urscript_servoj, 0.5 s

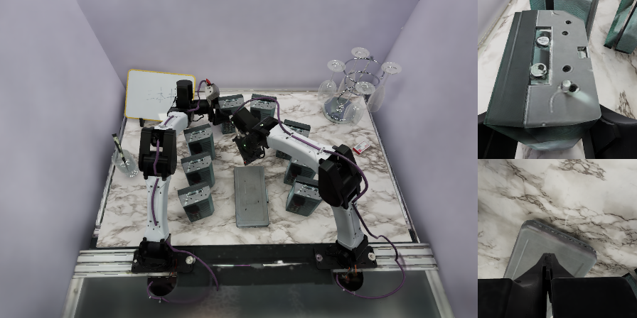R joints 42 121 103 -50 0 16, 336 20 86, 27 25 -93, 46 -88 -11, 3. L joints -7 141 107 10 71 21, 554 83 111, 17 -98 -14, -98 -18 1, 59. Camera -146 61 940, 50 -1 -87, -2 -100 1
servoj([0.7395, 2.1126, 1.7948, -0.8699, 0.0055, 0.2806]) # right
rq_move(248) # right
servoj([-0.1162, 2.4542, 1.8641, 0.1826, 1.2462, 0.3729]) # left
rq_move(89) # left

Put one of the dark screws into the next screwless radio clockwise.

servoj([0.6612, 1.9703, 1.6147, -0.4078, -0.0572, 0.1476]) # right
rq_move(255) # right
rq_move(119) # left
